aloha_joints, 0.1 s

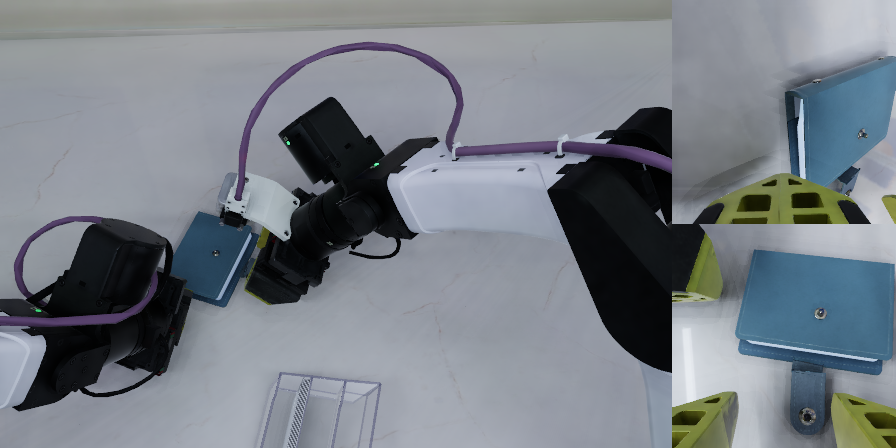R joints 41 116 75 -15 -25 -28, 320 68 46, 10 64 -76, 98 -20 -4, 49. L joints -31 81 25 5 -6 -94, 283 157 24, 59 -23 -77, 70 -33 63, 0. Camera -98 -5 710, 58 -2 -82, -3 -100 0
[-0.534, 1.411, 0.435, 0.096, -0.104, -1.640, 0.00, 0.714, 2.027, 1.303, -0.256, -0.428, -0.484, 0.52]

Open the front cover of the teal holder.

[-0.588, 1.346, 0.415, 0.163, -0.149, -1.716, 0.00, 0.708, 2.054, 1.315, -0.243, -0.377, -0.494, 0.52]
